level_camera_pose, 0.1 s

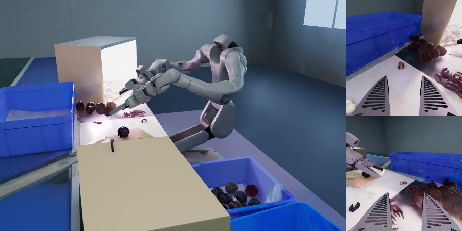R -291 542 1872, -56 33 -76, -81 0 59, 84. L -300 558 1607, -71 57 41, 50 1 87, 86. Camera 657, 0 34 94, 100 0 0
R427635718444533424419500559084 L425640652429557541550501587086

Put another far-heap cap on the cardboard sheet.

R428638724443534425420501560086 L422638657431556545555501583086
